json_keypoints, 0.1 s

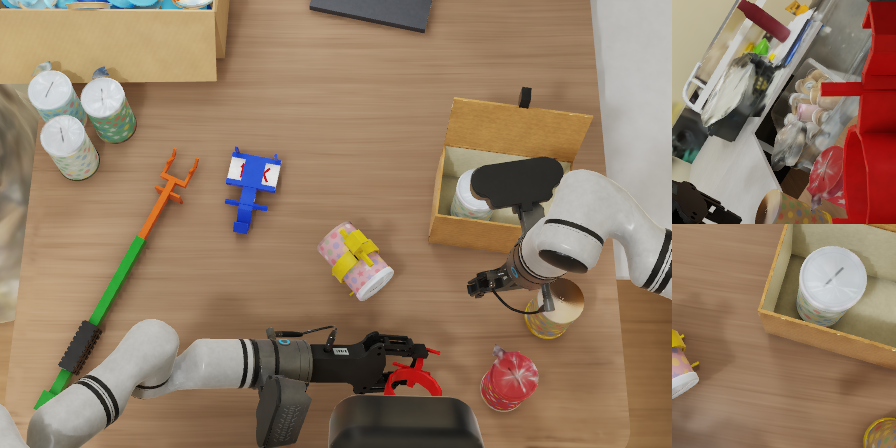R 331 -159 155, 12 3 -99, 16 -99 -1, 62. L 236 -39 124, 7 -93 -35, -54 26 -80, 41. Camera -6 51 1324, 34 0 -94, 1 -100 0
{"right": {"points": [316.7, -162.7, 273.6, 324.3, -118.6, 155.0, 337.2, -199.3, 154.0]}, "left": {"points": [228.4, 73.2, 166.9, 220.1, -30.7, 100.2, 252.9, -46.8, 148.8]}}

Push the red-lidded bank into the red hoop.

{"right": {"points": [299.4, -166.9, 269.5, 302.4, -123.5, 150.4, 315.1, -204.5, 149.4]}, "left": {"points": [228.7, 73.1, 167.1, 231.3, -36.1, 116.6, 242.1, -41.5, 132.6]}}
